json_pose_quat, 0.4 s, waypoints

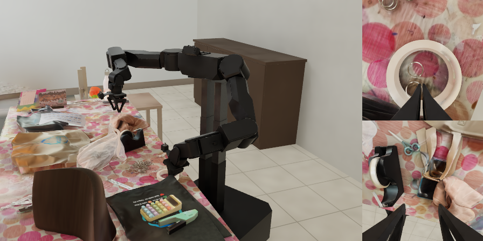R 450 -310 190, 4 -1 -100, -16 -99 0, 47. L 564 187 20, -3 -44 -90, -99 12 -3, 2. Base. Camera 1556 1133 778, -70 -62 -34, -67 75 0
{"right": {"position": [0.450, -0.310, 0.190], "rotation": [0.001, 0.997, -0.079, 0.020], "gripper": 0.047}, "left": {"position": [0.564, 0.187, 0.020], "rotation": [0.161, 0.645, -0.730, 0.162], "gripper": 0.002}, "base": [0.000, 0.000, 0.000]}

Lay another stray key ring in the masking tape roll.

{"right": {"rotation": [0.001, 0.997, -0.079, 0.019], "gripper": 0.048}, "left": {"position": [0.562, 0.184, 0.020], "rotation": [0.165, 0.644, -0.729, 0.163], "gripper": 0.015}}
